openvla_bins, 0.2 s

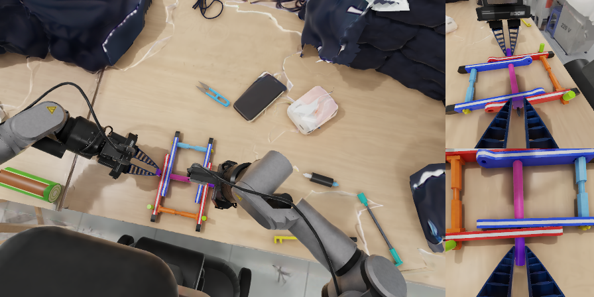R -16 103 891, -35 14 92, 20 -95 22, 14. L -190 58 861, 81 43 41, -37 90 -22, 16. Camera 911, 0 -22 -98

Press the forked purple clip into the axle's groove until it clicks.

128 128 128 128 128 128 0 128 128 131 128 128 128 0
